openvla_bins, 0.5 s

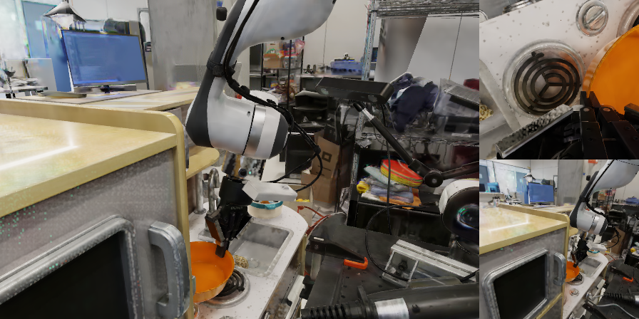R -38 199 700, -25 97 8, -65 -10 -75, 3. Camera 515, 0 -95 -31

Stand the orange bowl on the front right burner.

149 120 164 127 127 128 0
